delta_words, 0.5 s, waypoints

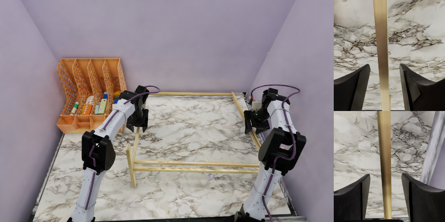R 457 782 493, -2 98 19, 100 2 0, 50. L -133 781 499, -1 98 20, 100 1 -1, 51. Camera 872, 1 78 62, 100 -2 0

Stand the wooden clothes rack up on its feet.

R right 2 down 29 away 19 tipaway 2 cw 1 close 42 L right 1 down 30 away 18 tipaway 1 cw 1 close 42
